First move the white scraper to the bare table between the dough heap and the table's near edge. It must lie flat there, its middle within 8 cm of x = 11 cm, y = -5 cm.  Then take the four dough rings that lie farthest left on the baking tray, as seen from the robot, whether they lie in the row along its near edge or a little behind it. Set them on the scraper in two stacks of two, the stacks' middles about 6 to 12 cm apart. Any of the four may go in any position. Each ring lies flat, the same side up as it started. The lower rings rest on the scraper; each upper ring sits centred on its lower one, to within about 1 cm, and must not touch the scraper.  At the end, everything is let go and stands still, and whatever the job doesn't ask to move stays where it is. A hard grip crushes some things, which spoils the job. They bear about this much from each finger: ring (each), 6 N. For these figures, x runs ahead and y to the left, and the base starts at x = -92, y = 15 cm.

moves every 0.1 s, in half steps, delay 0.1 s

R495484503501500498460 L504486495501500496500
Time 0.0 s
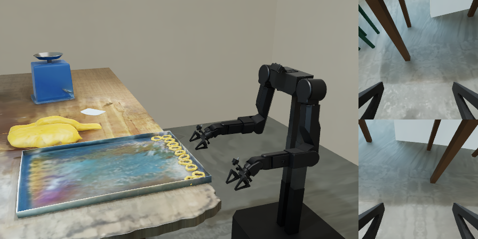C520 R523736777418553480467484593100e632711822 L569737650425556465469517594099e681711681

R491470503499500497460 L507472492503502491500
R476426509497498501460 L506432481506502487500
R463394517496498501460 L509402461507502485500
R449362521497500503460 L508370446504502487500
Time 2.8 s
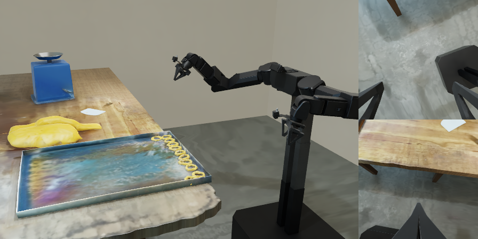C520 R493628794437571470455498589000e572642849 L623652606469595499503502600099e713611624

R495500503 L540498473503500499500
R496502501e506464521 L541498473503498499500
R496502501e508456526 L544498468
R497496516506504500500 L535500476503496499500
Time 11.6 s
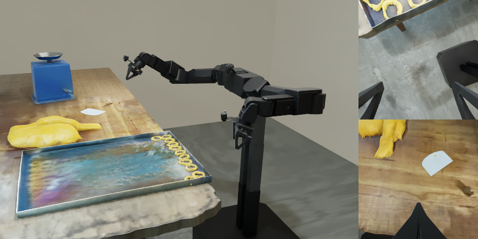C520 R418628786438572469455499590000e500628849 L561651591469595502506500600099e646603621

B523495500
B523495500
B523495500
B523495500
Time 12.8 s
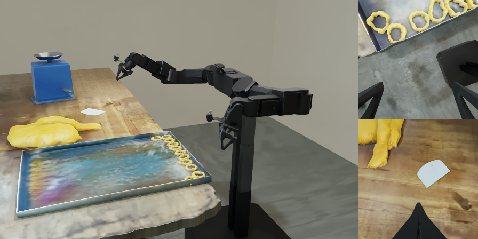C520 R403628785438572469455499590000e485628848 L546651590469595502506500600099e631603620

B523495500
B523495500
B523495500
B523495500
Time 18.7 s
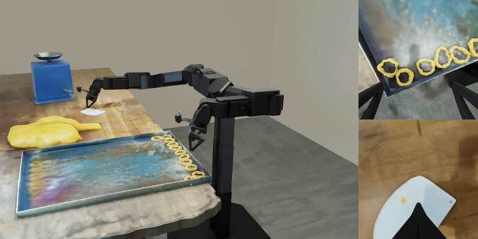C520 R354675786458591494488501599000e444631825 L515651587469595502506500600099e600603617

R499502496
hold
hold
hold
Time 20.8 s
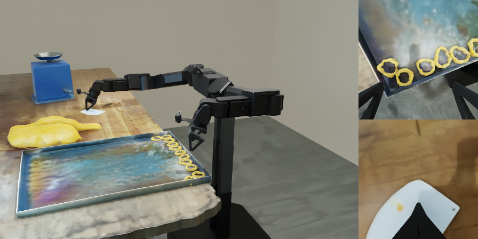C520 R353679787456589494488501599000e444633824 L515651587469595502506500600099e600603617

R509536499
R510536501
R510540501500502494500
R512540502500502494500
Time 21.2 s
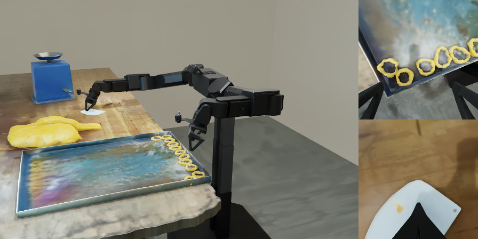C520 R352680787455589494488501599000e444634824 L515651587469595502506500600099e600603617

R500500500500500500500
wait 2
R502506501
R511506493
R519510487501496498500
R529510476500490500500
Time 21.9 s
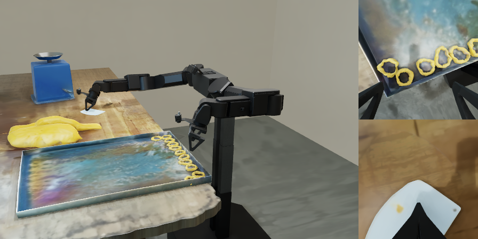C520 R353679786455589494489501599000e444634825 L515651587469595502506500600099e600603617

R540516469501488498500
R546522475501486498500
R544518475501486498500
R547520474501488498500
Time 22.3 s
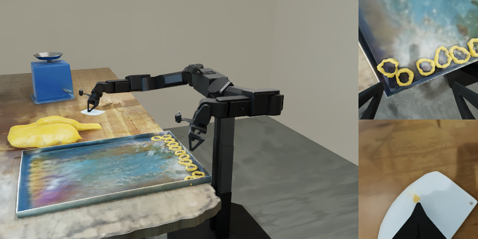C520 R359680780455589490481501598000e445636827 L515651587469595502506500600099e600603617

R548522470501488498500
R551524468501486496500
R550526470503486497500
R552526471503486497500
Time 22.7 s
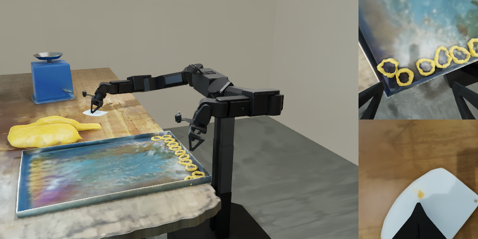C520 R365679774455588487475501597000e446637829 L515651587469595502506500600099e600603617

R554528472504486495500
R553530474504486495500
R553534474504486495500
R555536474504486495500
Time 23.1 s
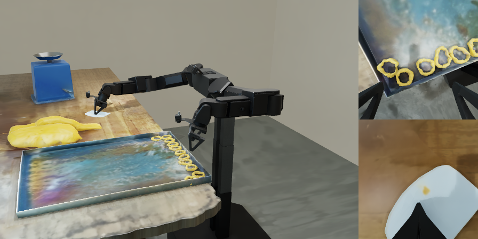C520 R372680767456588484468502595000e447638831 L515651587469595502506500600099e600603617

R557538475504486495500
R558540473504486493500
R559544474504486493500
R560544472504486493500
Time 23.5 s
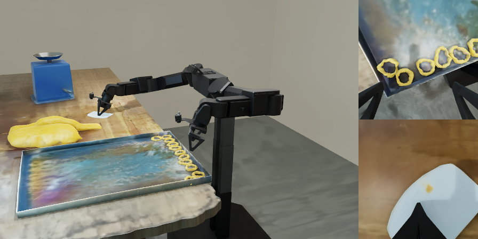C520 R378680762456588480462502593000e448639831 L515651587469595502506500600099e600603617

R565544471507486492500
R566544472507486492500
R568544472505484491500
R568544472505484491500
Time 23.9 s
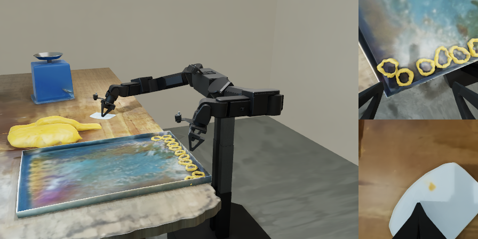C520 R386679757457588478456501590000e448640831 L515651587469595502506500600099e600603617

R566548474507484492500
R567548470507484492500
R570550468505484491500
R573550463506482489500
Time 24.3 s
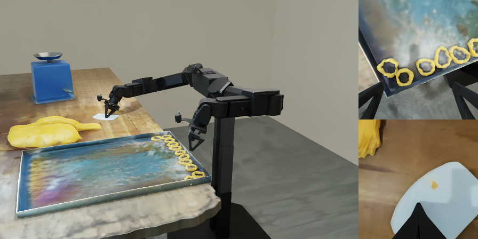C520 R392679752457587476451499587000e448641831 L515651587469595502506500600099e600603617

R574550462506482489500e496508488
R575552460506482489500e494508485
R582548462506482487500
R582548462506482487500
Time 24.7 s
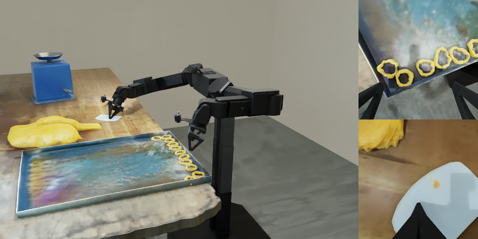C520 R399679747458587474447500585000e447640830 L514651587469595502507500600099e600603617

R585548461508478488500
R580546463508480488500
R580546463508482490500
R580546463508482490500
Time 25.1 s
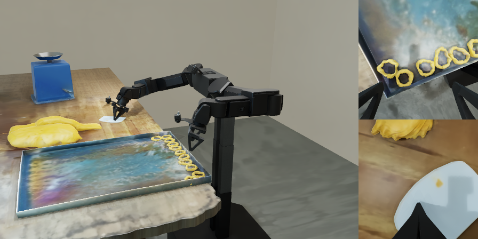C520 R407679741460587472441499580000e446641827 L514651587469595502507500600099e600603617

R582550462506480487500e491506476
R579550465506480487500e491504476
R580552468510480489500
R585548467508480488500
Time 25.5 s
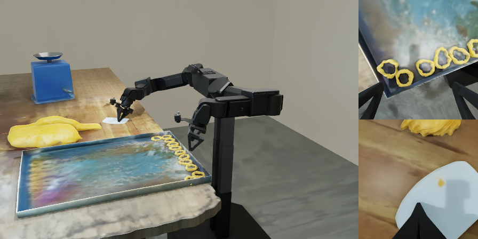C520 R413679735462587468435499576000e444640824 L514651587469595502507500600099e600603617

R604560459511478485500e490516461
R602552452508474488500e489510458
R589550466509478486500
R600566466511478485500e490516459
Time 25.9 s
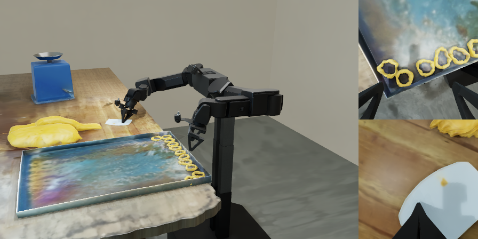C520 R420680730464588468431499573000e443639819 L514651587469595502507500600099e600603617

R597552461508476488500e489510458
R577552483511482487500
R564552492511486487500
R563552494511488487500
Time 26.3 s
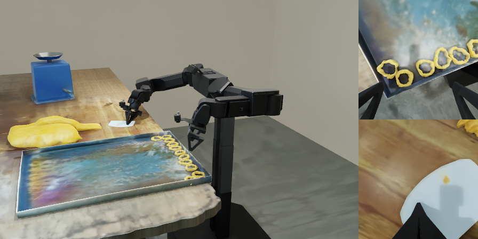C520 R427680724466587464426499568000e441639815 L514651587469595502507500600099e600603617

R568548493511486487500
R565546494511486487500e496502480
R556544502510488489500e497498484
R556540504512488489500
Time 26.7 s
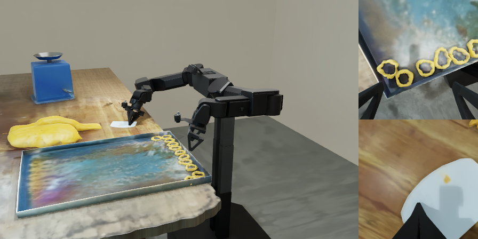C520 R431680721467587463424499565000e440638813 L514651587469595502507500600099e600603617

R556540502510488489500
R558538498510488489500
R552536501510490489500
R547536503510490489500
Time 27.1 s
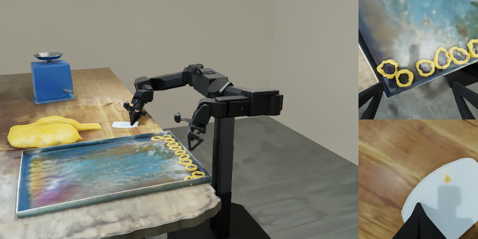C520 R434680720469588464423499564000e440636811 L514651587469595502507500600099e600603617

R540534507508492490500
R537532508508492490500
R537532508508492490500
R500500500500500500500
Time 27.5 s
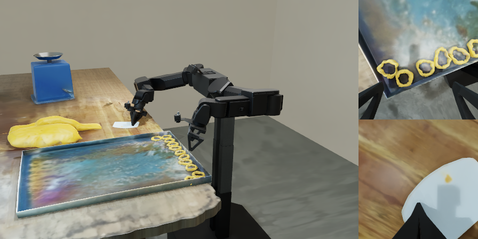C520 R435680720469588464422499563000e440636811 L514651587469595502507500600099e600603617

hold
R504502501
R508504501
R508504501
R508504501
R508504501
R508504501
R506506502
R504506501
R504504501
R504504501
R503488503 L498502499499500502460
R503474503501502498500 L500502500499500502460
R496450513499504502500 L502500501500500500460
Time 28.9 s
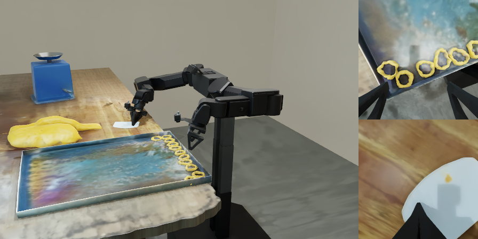C520 R436679721471589466423500564000e440634811 L514650587468595502507500600063e600603617

R490426518496504505500 L502498501500500500460
R482426534494506506500 L500500500500500500474
R470434551494508506500e513446563 L501500498500500500491
R469454568495508503500e521452577 Le497482503
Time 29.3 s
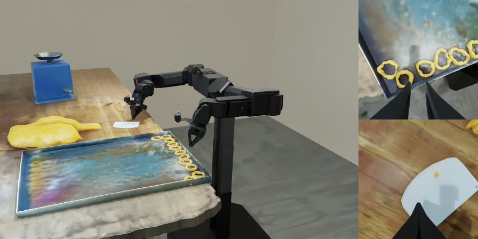C520 R435670726472590466425501566000e440628816 L514650587468595502507500600021e600603617

R462454570495508509500 Le497480503
R471470568497508503500 L507498498
R474472565497506503500 L499492497
R471466568496506505500 L498494499
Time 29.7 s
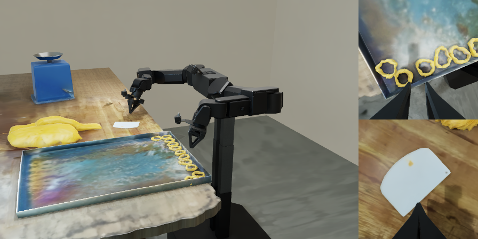C520 R429666739469589467427500568000e445623830 L514651587469595502507500600021e600601618

R471466568496508505500 L498496499
R469462568496510507500
R470462566494508506500 Le496480505
R469462568494508504500e546474564 L502504501e494478504
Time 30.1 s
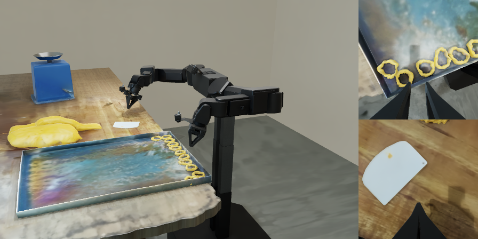C520 R425662752468589468429500571000e452621842 L514650588468595502507500600021e600600618

R465464573496510505500e547474562 L505504497
R461462573497510508500
R461474573499512504500
R458470575496512505500
